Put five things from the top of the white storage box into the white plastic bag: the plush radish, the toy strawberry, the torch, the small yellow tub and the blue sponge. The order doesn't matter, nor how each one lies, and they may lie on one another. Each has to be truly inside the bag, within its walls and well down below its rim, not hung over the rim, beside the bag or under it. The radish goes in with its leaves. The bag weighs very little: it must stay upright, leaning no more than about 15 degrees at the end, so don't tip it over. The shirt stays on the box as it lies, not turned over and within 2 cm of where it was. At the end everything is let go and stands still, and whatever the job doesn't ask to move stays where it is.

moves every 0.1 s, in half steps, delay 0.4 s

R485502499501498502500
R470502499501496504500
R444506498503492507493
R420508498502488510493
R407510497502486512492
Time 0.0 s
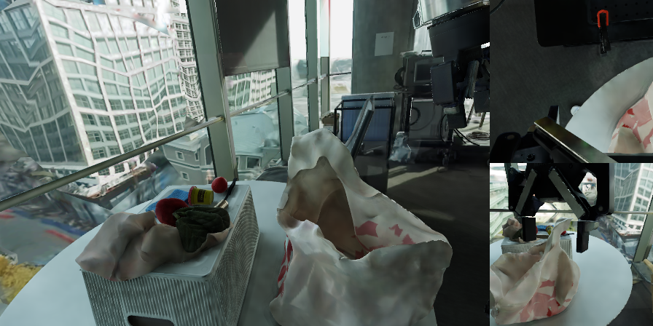C520 R588530357520597487415510448089e621443258

R401512497502486512500
R399510498502486512494
R399510498501486515500
R397508498501488515493
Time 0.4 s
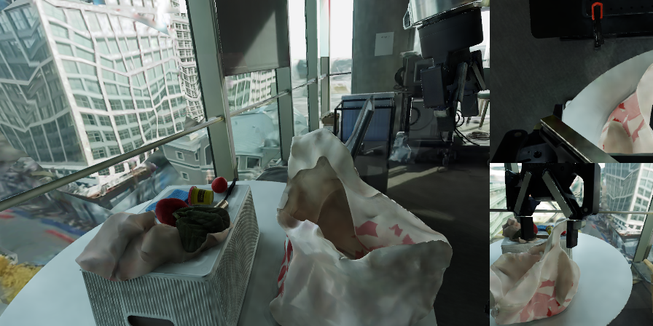C520 R578531357516598490418508443080e621443259

R397506500501488515500
R396504503502486512494
R396504503502486512500
R394504504502486512494
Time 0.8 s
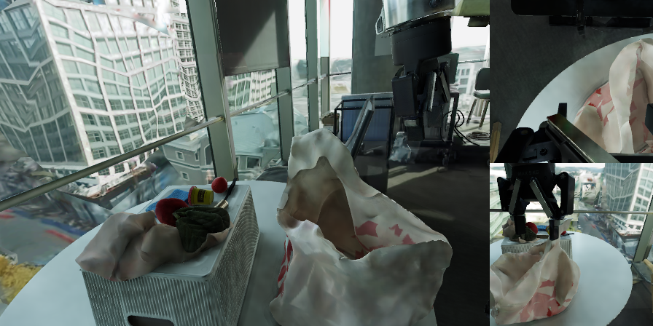C520 R565533356512599493422505437075e620442262

R394504504502486512500
R395506505502486512494
R393506506502486512500
R393506506503484514493
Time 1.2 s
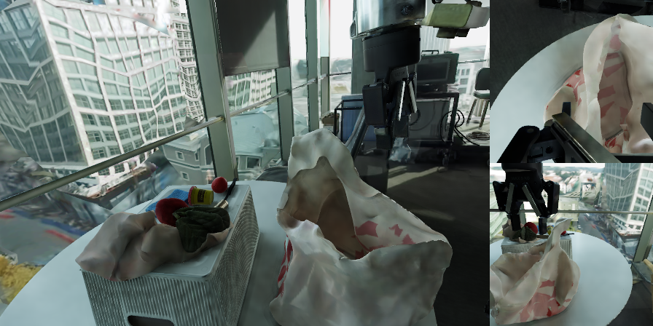C520 R552535356507600496427502432068e618441265

R393506506503484514500
R393506506502484512494
R394508508502482512500
R392508509502482512493
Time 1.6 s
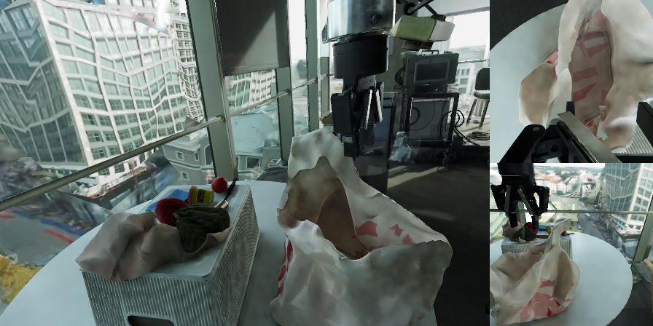C520 R536537356501600500433500426060e614440270

R393510511500482513500
R393510511502482512494
R393510511502482512500
R391510511502482512494
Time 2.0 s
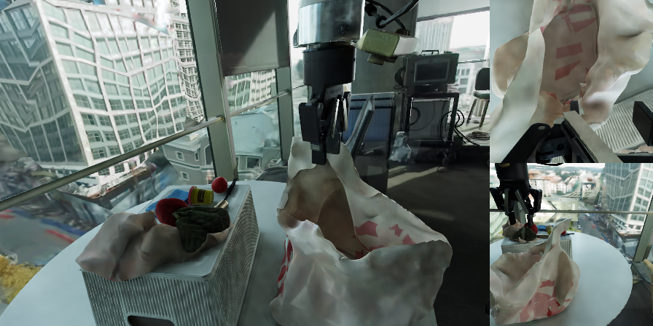C520 R524538356496600502438499422055e610440274

R391510511502482512500
R391510511502482512494
R391510511504482511500
R391512511504482511500
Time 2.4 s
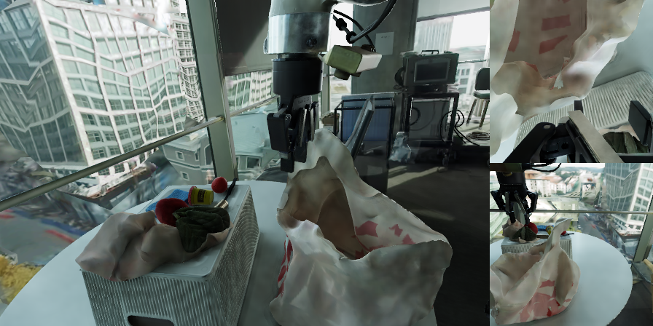C520 R510540357491599505445499417048e604440280

R389512512504482511500
R396510514504482511500
R407510514504484509500
R420508513503486507500
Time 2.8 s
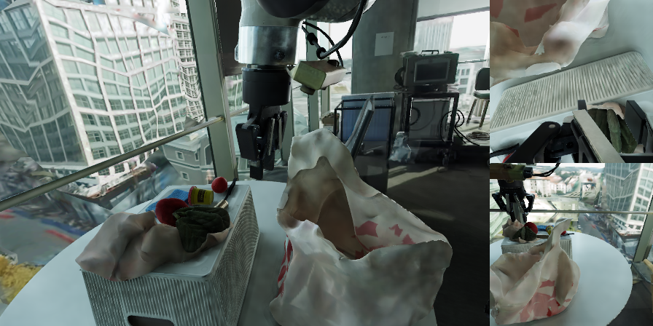C520 R494542358485599507452499412042e596441286

R442502511502490506500
R450500510504490505500
R457498510504490505500
R459498509504492505500
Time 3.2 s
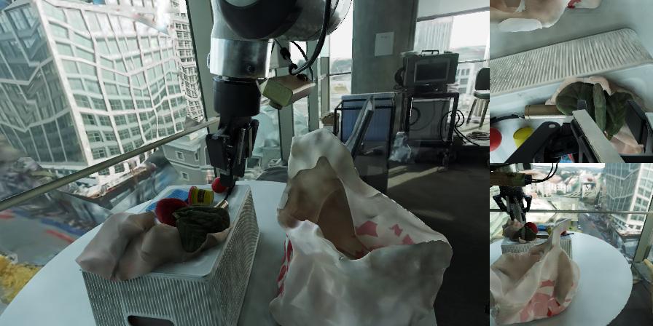C520 R484544358480598508458499409042e591443290

R463498510503492503500
R465500509503492503500
R467500508503492503500
R467500510503492503500
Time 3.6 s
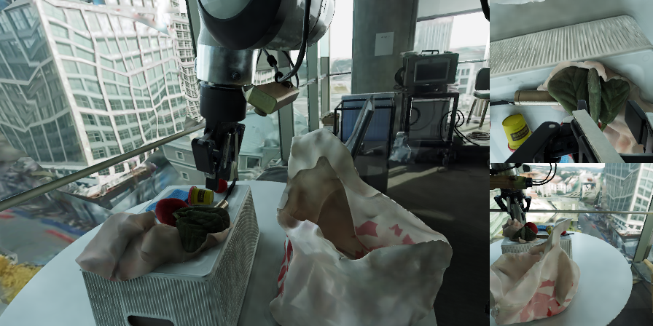C520 R478545359478597508461499408042e587444293

R469500509503494501500
R475498507503494501500
R479496508
R484496508
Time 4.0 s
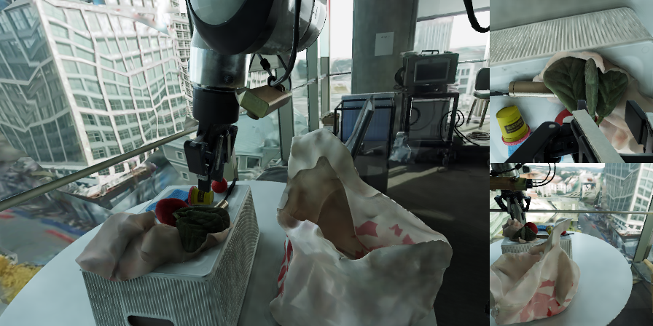C520 R475546359476597508462499407042e586445294

R488496507
R488496507
R489496506
R489496506
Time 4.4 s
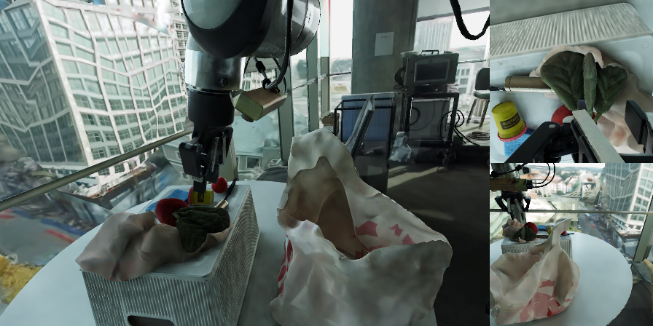C520 R473546359476597508463499407042e585445295

R493498505
R497500503
hold
hold
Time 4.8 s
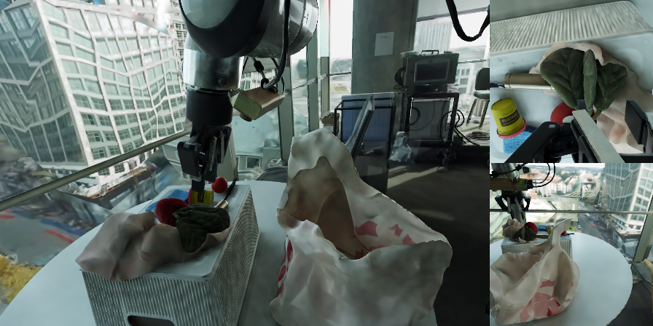C520 R472545360476597509464499407042e584445295

hold
hold
R503510501502500506500
R501522502504500509500
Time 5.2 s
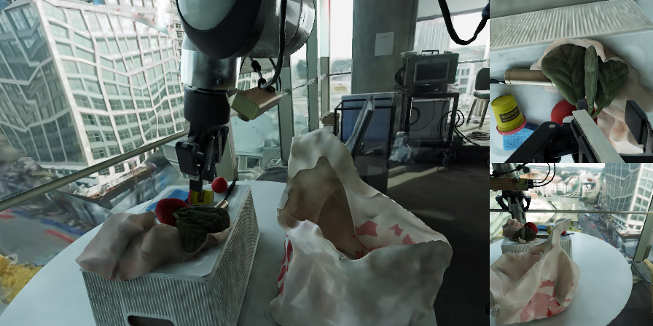C520 R472545360476597509465500406042e584446295

R503544503506500517500
R509564501508500522500
R512572498506502521500
R514570497503502520500
R514556497501502515500
R510544498500502511500
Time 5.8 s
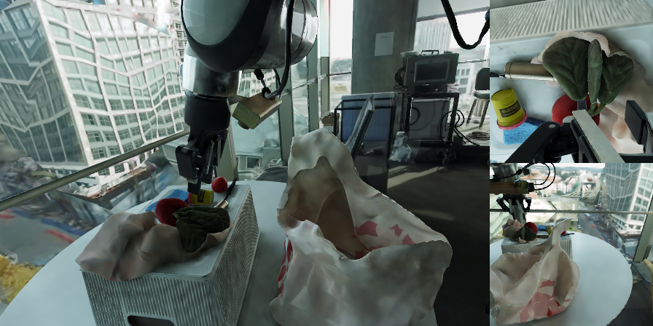C520 R470549362469594513466502406042e583446296

R508534499498504507500
R506526500498504505500
R506522500
R506518500
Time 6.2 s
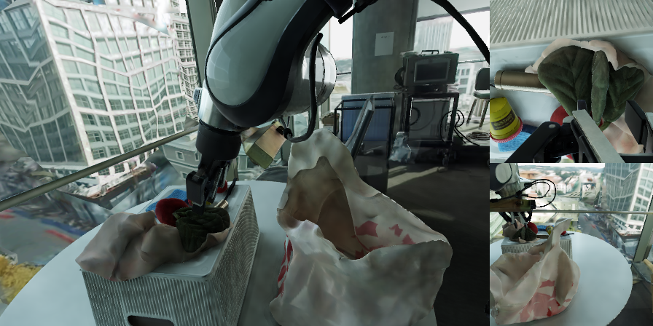C520 R470559362462591515466502406042e581447298

R506518498
R506518498
R506520498
R506516500
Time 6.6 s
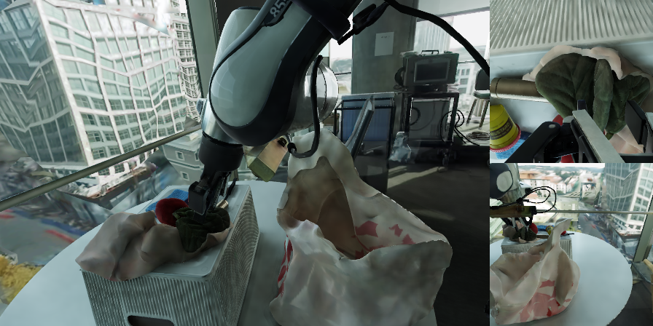C520 R469563362462591516466502406042e579448299

R506510500
R508506499
R508502499
R508500499
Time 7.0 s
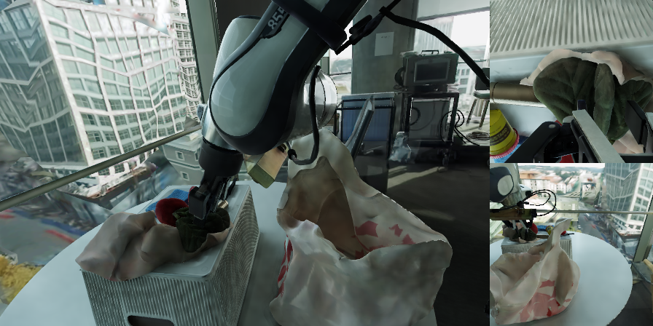C520 R469565362461591516466502406042e579449300

R508500499499502503460
R508502499499502503460
R507502497498502501462
R507500495498500501471
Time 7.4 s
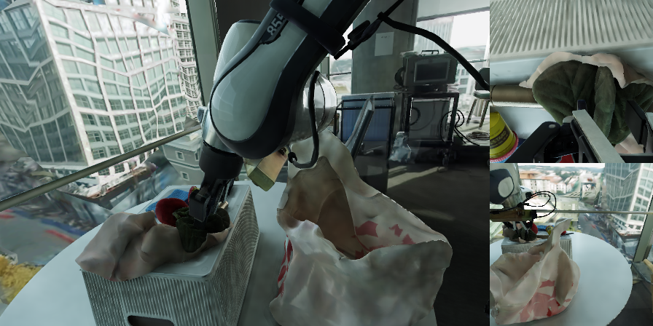C520 R469565362461591516465501406042e578449300

R505498496500500500481
R503498497500500500491
R504496499500500500495
R504496499500500500495
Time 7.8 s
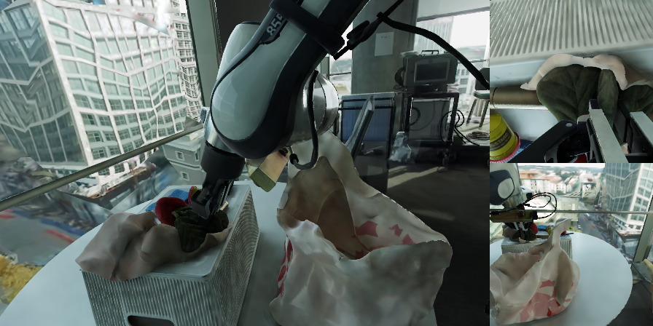C520 R470566362461591515465500407010e578449301

R504496499500500500495
R504496499
R504496499
hold
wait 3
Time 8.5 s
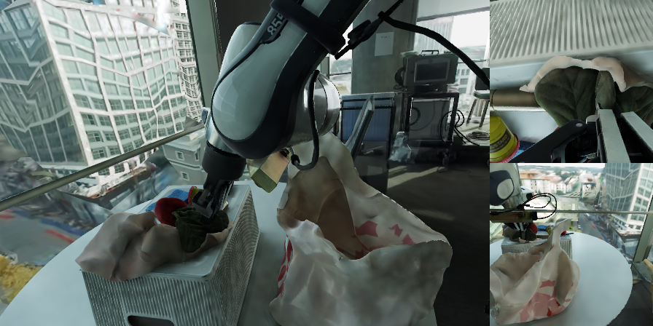C520 R470566362460591515465500406006e579449300

hold
hold
R498486501
R498470501
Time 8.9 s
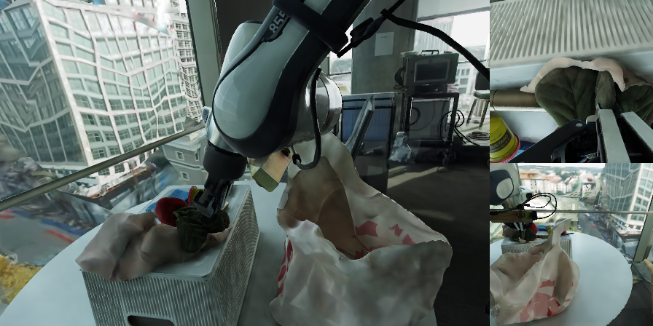C520 R470565362460590515465500406006e579448300

R497444499
R499424498
R515418490493510503495
R530420482486522508495
R548432473476532511495
R564446465473538512495
R572454460470542516495
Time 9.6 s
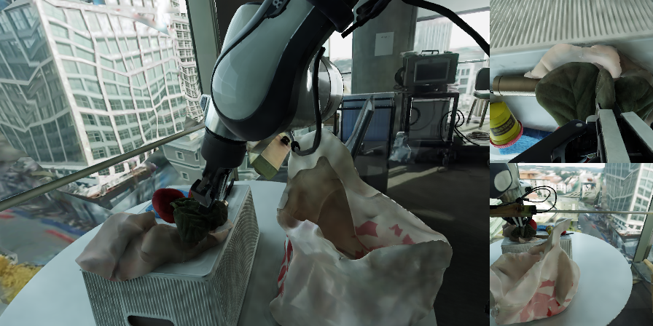C520 R470555362458590516463499407006e584446296

R576456458470544516495
R577456456467544515495
R577454456467544515495
R576454458465544515495
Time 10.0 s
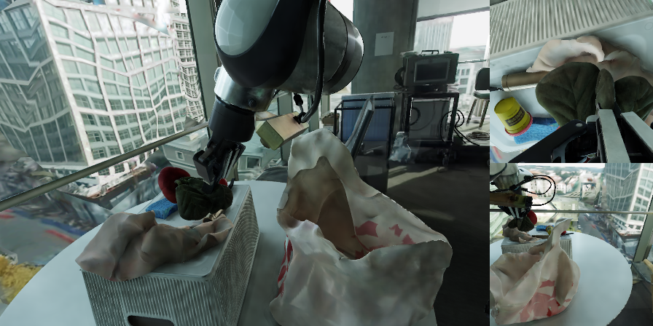C520 R477546358453588512449484416006e592442288

R578456462465542515495
R578458464463542516495
R576460465461542515495
R574462464461542515495
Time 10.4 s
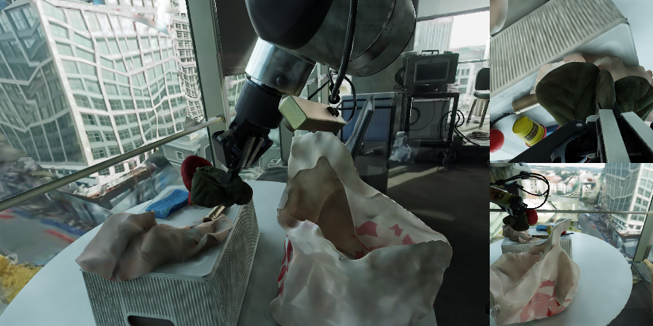C520 R487540353448585509435468431006e602440279

R572462464461542515495
R573466466459540516495
R573468468459540516495
R575474472457538516495
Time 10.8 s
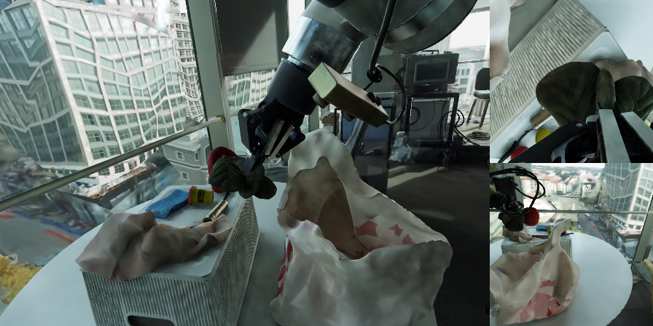C520 R496536349443582506427454449006e611440271

R574478474457538516495
R573486479454538515495
R570490482453536516495
R568500487452536514495
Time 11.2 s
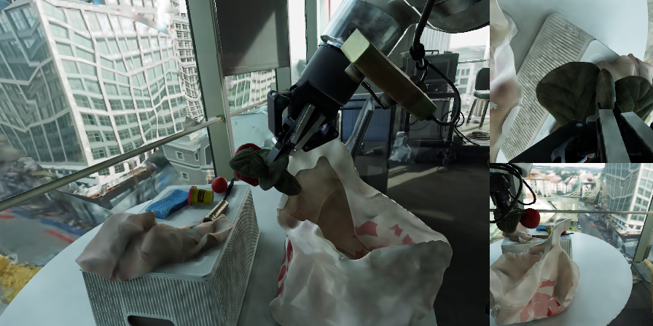C520 R508532345437578502424439476006e622443262

R566508492451534512495
R561520498449532511495
R557526504448532509495
R553534510446532510495
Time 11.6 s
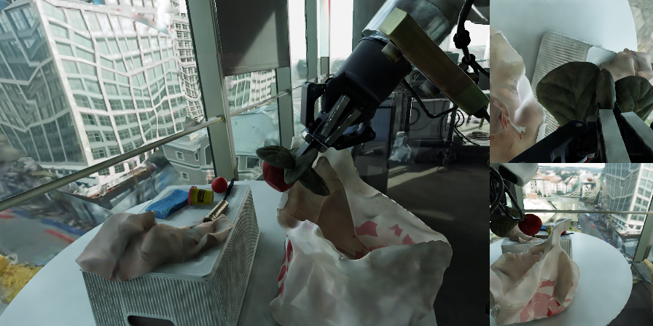C520 R518532343432573498427432502006e628445256

R551540515446530510495
R544542520446528510495
R540546526443528509495
R533540530444528510495
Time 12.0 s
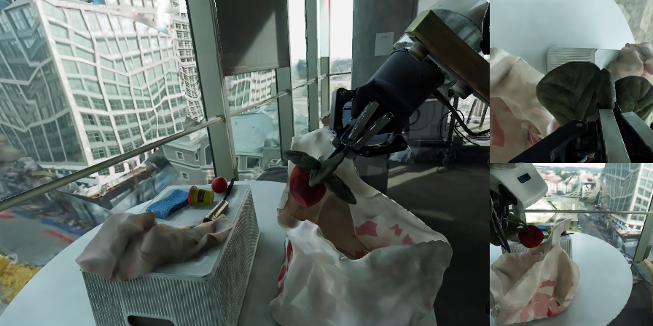C520 R526536343428569493432431525006e630446255

R525534533445528512495
R508530544451530512495
R493526556457532512495
R480542561476526494495
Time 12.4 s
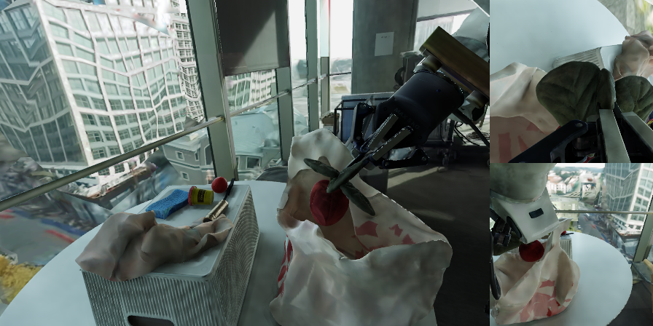C520 R533541345422561488441435548006e629445258

R472562562492518478495
R471582558505510462495
R467594549510506453495
R469602542513504450495
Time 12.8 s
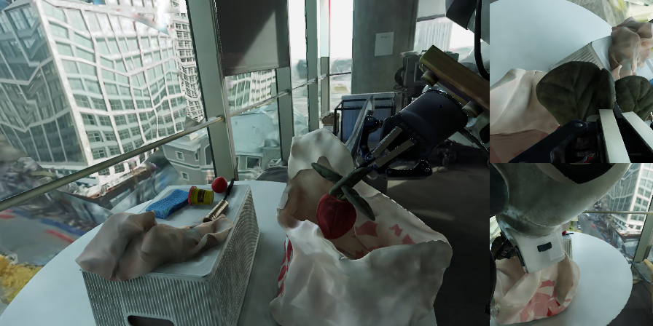C520 R534546350417554491454442567006e625442266

R472604538514502448495
R477604536516502447495
R479606536516500447495
R482602532514498448495
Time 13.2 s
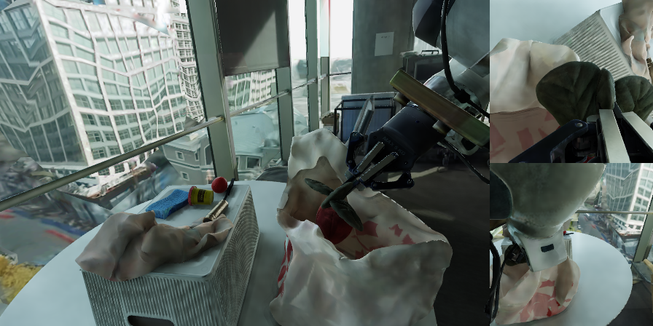C520 R532556354427568497446445564006e618441272

R482594530512498453495
R481580529510498460495
R483568528509500467495
R484556525506500472495
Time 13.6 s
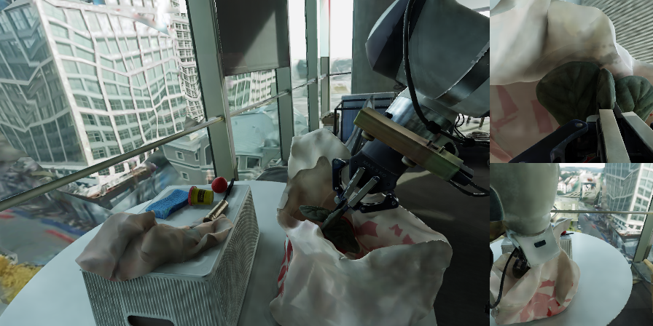C520 R531570356446584504433454558006e609440279

R483548523506502476495
R482540522506502481495
R482532520505502485495
R483530517504502488495
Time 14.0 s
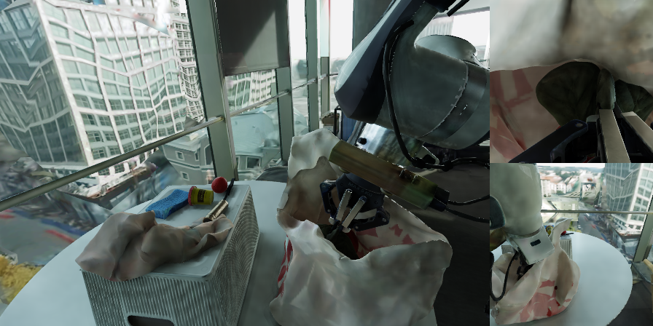C520 R530580358462592508424464554006e600441286

R483528517504502488495
R483528517504502488495
R483528517502502489495
R484522515502502493495
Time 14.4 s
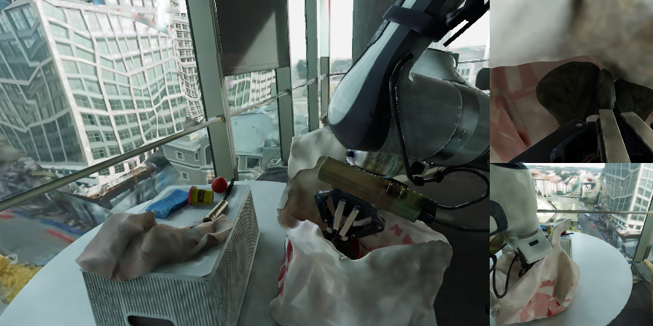C520 R530584359469595511421469552006e596442290

R484518515500504496495
R484512515
R482510515
R482508515501502497526
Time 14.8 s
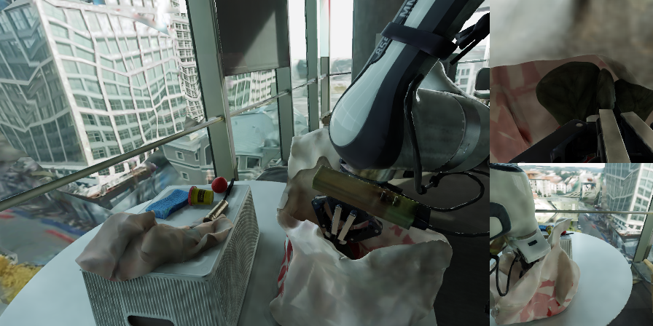C520 R530586359473596512419471551006e594442291

R484508515501502497526
R485510512501502497524
R492510507499502498515
R497508503499502498506
